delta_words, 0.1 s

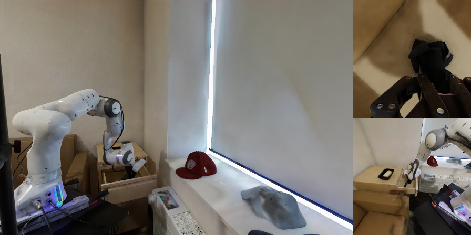R -332 675 1289, 8 98 19, -34 20 -92, 28. Camera 521, 0 12 99, 100 -2 0

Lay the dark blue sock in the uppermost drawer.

R left 1 down 17 near 3 tipaway 1 close 28
